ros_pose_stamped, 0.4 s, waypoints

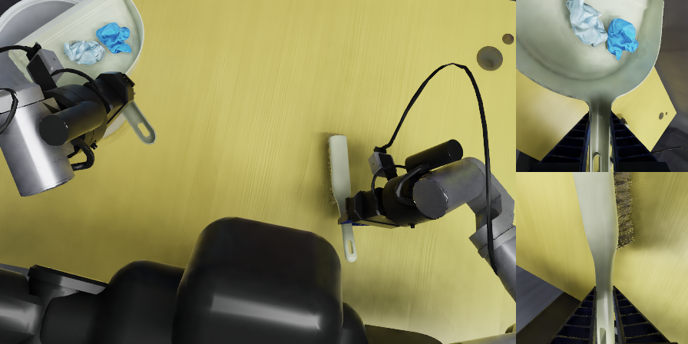R 250 -166 94, -12 48 -87, 9 -87 -49, 22. L 338 242 365, 51 -7 -86, 69 -57 45, 26. Camera 80 -23 1300, 19 4 -98, 19 -98 0
right_pose: {position: {x: 0.2495, y: -0.1658, z: 0.0938}, orientation: {x: -0.965, y: -0.060, z: 0.048, w: 0.250}}
right_gripper: {position: 0.0220}
left_pose: {position: {x: 0.3383, y: 0.2422, z: 0.3645}, orientation: {x: 0.858, y: 0.439, z: 0.218, w: 0.151}}
left_gripper: {position: 0.0258}

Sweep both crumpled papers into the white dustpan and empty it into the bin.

right_pose: {position: {x: 0.2495, y: -0.1656, z: 0.0939}, orientation: {x: -0.965, y: -0.060, z: 0.048, w: 0.250}}
right_gripper: {position: 0.0000}
left_pose: {position: {x: 0.3570, y: 0.2667, z: 0.3836}, orientation: {x: 0.783, y: 0.560, z: 0.245, w: 0.117}}
left_gripper: {position: 0.0000}
